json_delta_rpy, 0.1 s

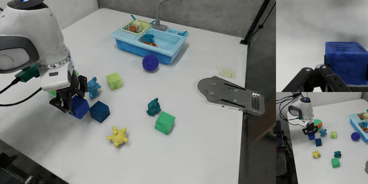R 456 -20 92, 3 -2 -100, 100 -6 3, 49. Camera 214 -369 556, 63 29 -72, 43 -90 1

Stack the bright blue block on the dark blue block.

{"arm": {"position": {"x": 8.3, "y": -7.3, "z": 1.7}, "rotation": {"roll": -0.1, "pitch": 0.0, "yaw": -0.4}, "grip": 0.11}}
